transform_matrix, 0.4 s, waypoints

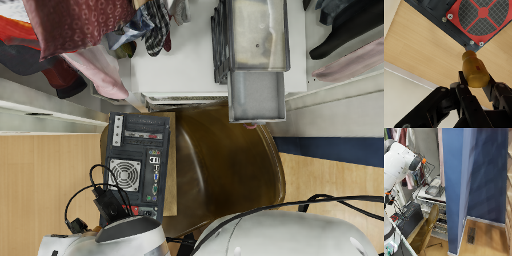R 59 398 -7, -22 16 -96, -55 -84 -1, 26. Camera 372 317 731, 5 -7 -100, 37 -93 8
matrix: 0.809 -0.546 -0.217 0.059 -0.524 -0.837 0.157 0.398 -0.267 -0.013 -0.964 -0.007; gripper: 0.026

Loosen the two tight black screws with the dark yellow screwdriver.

matrix: 0.942 -0.199 -0.269 0.063 -0.183 -0.980 0.084 0.395 -0.280 -0.030 -0.960 -0.007; gripper: 0.000
